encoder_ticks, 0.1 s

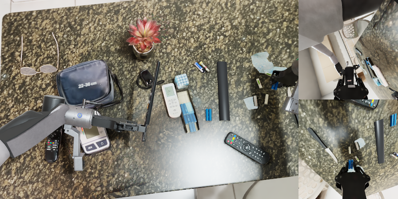R joints 78 58 -91 -53 -27 -68 56, 473 -459 65, 3 6 -100, 41 91 6, 19. L joints -75 52 110 -90 70 -33 56, 321 22 188, -20 -97 -10, 36 2 -93, 38. Camera 182 3 986, 27 -1 -96, -5 -100 0
2936,2703,1017,1448,1737,1273,2680,19,1189,2644,3298,1025,2845,1675,2680,38

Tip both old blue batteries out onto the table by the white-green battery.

2972,2626,874,1564,1663,1273,2533,0,1189,2644,3298,1025,2845,1675,2680,0
